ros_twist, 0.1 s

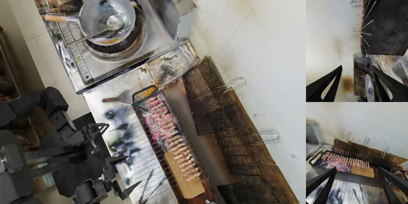R 428 -226 534, 94 -2 -33, 8 -95 29, 99. L 358 4 280, 100 -1 2, 2 -2 -100, 74. Camera 561 -148 1289, 7 15 -99, 89 -45 -1

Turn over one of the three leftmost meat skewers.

right_twist: {linear: {x: 0.000, y: 0.000, z: 0.000}, angular: {x: 0.00, y: 0.00, z: 0.00}}
right_gripper: {position: 0.099}
left_twist: {linear: {x: 0.001, y: -0.005, z: -0.001}, angular: {x: 0.00, y: 0.00, z: 0.00}}
left_gripper: {position: 0.074}
